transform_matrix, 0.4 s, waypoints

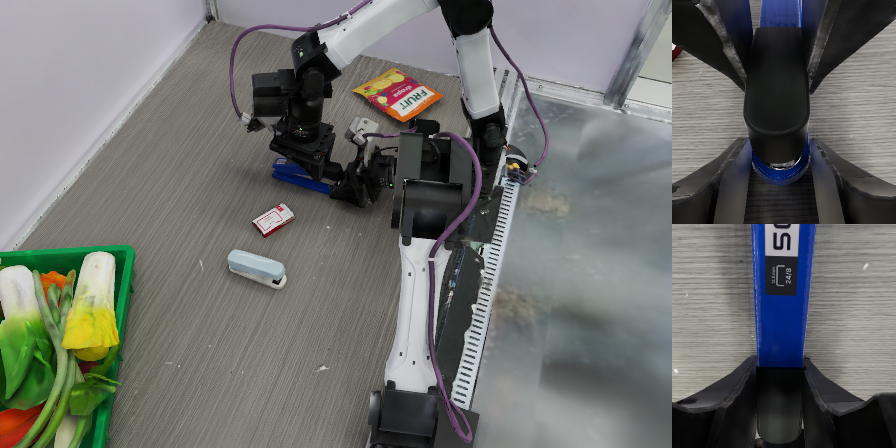R 292 -134 45, 12 -1 -99, 1 -100 1, 26. L 248 -133 19, 95 0 -30, 0 -100 -2, 37. Camera 4 561 868, 20 -57 -80, -94 -34 0
right matrix: 0.992 0.010 0.123 0.292 0.011 -1.000 -0.008 -0.134 0.123 0.009 -0.992 0.045; gripper: 0.026
left matrix: 0.305 -0.003 0.952 0.248 -0.016 -1.000 0.001 -0.133 0.952 -0.015 -0.305 0.019; gripper: 0.037

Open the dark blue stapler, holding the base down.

right matrix: 0.988 0.016 0.151 0.303 0.017 -1.000 -0.007 -0.133 0.151 0.010 -0.989 0.074; gripper: 0.022
left matrix: 0.305 -0.003 0.952 0.248 -0.018 -1.000 0.002 -0.133 0.952 -0.017 -0.305 0.015; gripper: 0.033
